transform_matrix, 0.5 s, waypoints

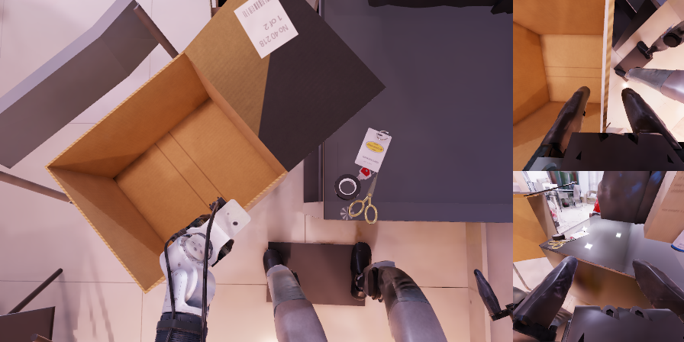R 196 -225 100, 90 36 -25, 38 -93 0, 79. L 247 301 122, 17 -15 -97, -74 -67 -3, 43. Camera 299 208 846, 9 4 -100, 3 -100 -3
right matrix: 0.232 0.376 0.897 0.196 0.089 -0.927 0.365 -0.225 0.969 -0.004 -0.248 0.100; gripper: 0.079
left matrix: 0.650 -0.740 0.174 0.247 -0.726 -0.672 -0.147 0.301 0.226 -0.031 -0.974 0.122; gripper: 0.043

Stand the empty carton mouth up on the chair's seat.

right matrix: 0.232 0.375 0.897 0.196 0.089 -0.927 0.365 -0.225 0.969 -0.005 -0.248 0.100
left matrix: 0.651 -0.738 0.178 0.234 -0.720 -0.674 -0.167 0.309 0.243 -0.019 -0.970 0.201; gripper: 0.044
